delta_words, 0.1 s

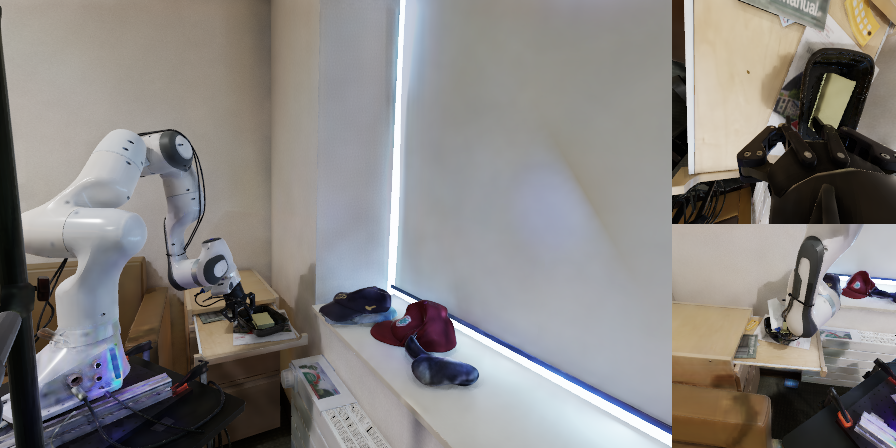R -335 542 1198, 26 94 20, 73 -33 60, 42. Camera 543, 0 13 99, 100 -2 0

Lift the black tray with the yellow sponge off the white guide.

R right 1 down 11 away 4 tipaway 0 open 1
